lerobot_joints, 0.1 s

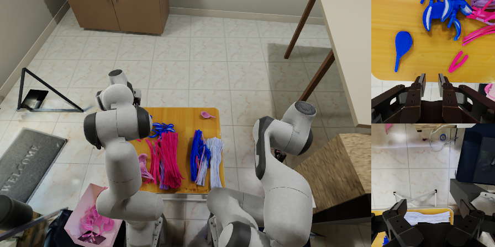R joints -14 -47 -19 -155 -14 108 23, 249 -389 307, -1 2 -100, -100 2 1, 85. L joints -4 23 18 -115 -13 129 63, 561 323 120, -11 -8 -99, -99 -5 11, 22. Camera -198 -19 1247, 53 2 -85, 2 -100 -1
{"right_j1.pos": -14.0, "right_j2.pos": -47.3, "right_j3.pos": -19.2, "right_j4.pos": -155.4, "right_j5.pos": -13.9, "right_j6.pos": 108.2, "right_j7.pos": 23.4, "right_grip.pos": 100, "left_j1.pos": -4.4, "left_j2.pos": 22.6, "left_j3.pos": 17.6, "left_j4.pos": -115.1, "left_j5.pos": -12.6, "left_j6.pos": 129.0, "left_j7.pos": 62.6, "left_grip.pos": 26}

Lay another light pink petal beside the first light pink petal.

{"right_j1.pos": -14.0, "right_j2.pos": -47.3, "right_j3.pos": -19.2, "right_j4.pos": -155.4, "right_j5.pos": -13.9, "right_j6.pos": 108.2, "right_j7.pos": 23.4, "right_grip.pos": 100, "left_j1.pos": -8.4, "left_j2.pos": 8.8, "left_j3.pos": 21.4, "left_j4.pos": -133.7, "left_j5.pos": -5.2, "left_j6.pos": 130.8, "left_j7.pos": 48.8, "left_grip.pos": 26}
